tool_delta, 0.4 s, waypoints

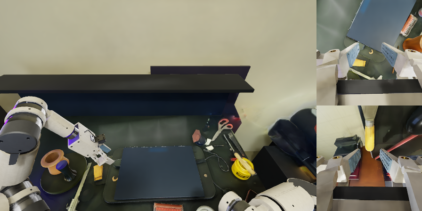R 353 617 75, 60 79 -10, 17 0 99, 44. L -195 494 308, 34 92 17, 47 -1 -88, 50. Base. Camera 676, 0 61 79, 100 0 0

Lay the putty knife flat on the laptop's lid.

R517499516500500500501 L501500500500500499501 B500500500
